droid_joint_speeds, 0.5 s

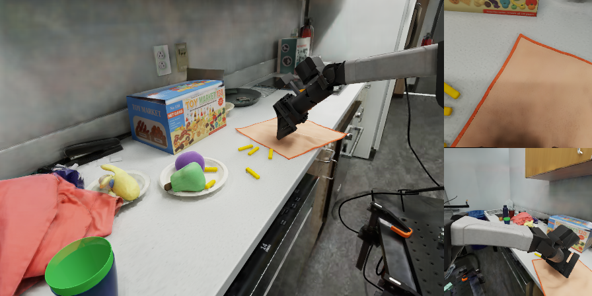R joints -34 126 111 -32 -19 -19, 488 -279 29, 72 -10 -69, -13 -99 0, 74. Camera 371 471 358, 37 -81 -46, -92 -40 -4

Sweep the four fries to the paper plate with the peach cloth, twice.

[0.00, 0.02, -0.02, -0.05, 0.01, 0.01, 0.01]
